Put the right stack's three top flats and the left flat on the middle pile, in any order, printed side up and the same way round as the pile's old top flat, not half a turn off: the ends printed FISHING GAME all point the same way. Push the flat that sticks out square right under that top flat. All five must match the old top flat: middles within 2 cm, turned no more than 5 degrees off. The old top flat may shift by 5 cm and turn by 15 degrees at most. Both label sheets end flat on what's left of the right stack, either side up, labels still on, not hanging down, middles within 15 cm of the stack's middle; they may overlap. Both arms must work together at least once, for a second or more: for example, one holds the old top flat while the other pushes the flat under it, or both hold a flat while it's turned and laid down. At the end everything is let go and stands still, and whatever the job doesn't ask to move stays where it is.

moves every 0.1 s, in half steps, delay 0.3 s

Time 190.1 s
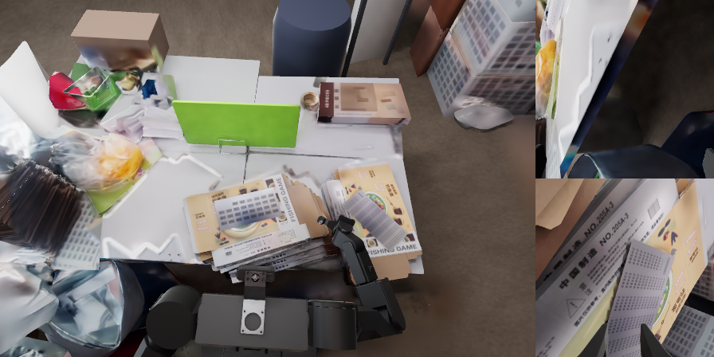C560 R587820384526568568531427561020e611787283 L407844305486541590540585467098e394768215

hold
hold
hold
R471502508502494501500
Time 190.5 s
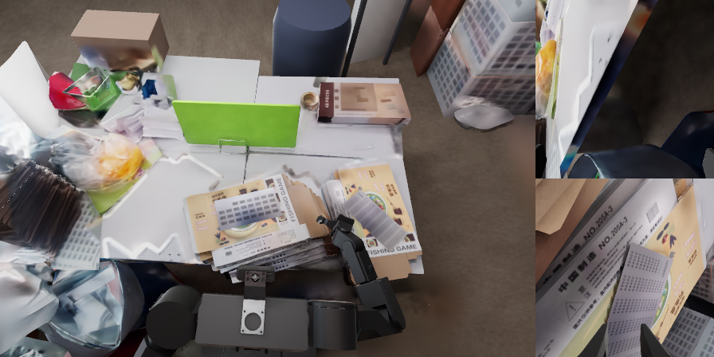C560 R586819385525568569531427561020e611787284 L407844305486541590540585467098e394768215

R441504517500486503500
R424504522502484504500
R415504525503484505500
R413510521501482506500
R418508520501482506500
R422506522502484504494
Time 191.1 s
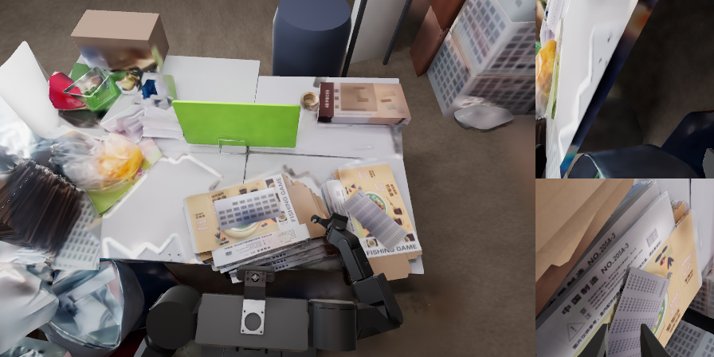C560 R578819387519568571526427563020e609788287 L407844305486541590540585467098e394768215

R422510522499486504494
R420514521499486504500
R422512522499484504500
R423512521499484504500
